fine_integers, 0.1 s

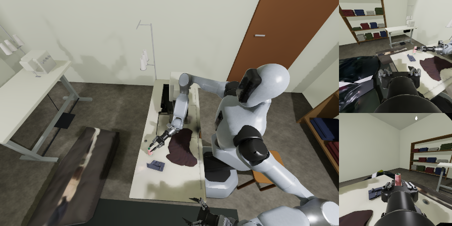R 552 94 139, 69 71 -16, 72 -70 0, 29. L 294 448 286, 74 -30 -60, -37 -93 1, 90. Camera 378 507 1152, 4 -60 -80, -100 -7 0
55215,9351,13934,-19087,-8013,-16223,2875,29406,44815,28552,26112,-5028,13103,8980

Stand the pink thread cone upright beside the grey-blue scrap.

55497,9564,13374,-19101,-7991,-16256,1167,29406,44815,28553,26112,-5028,13103,8980
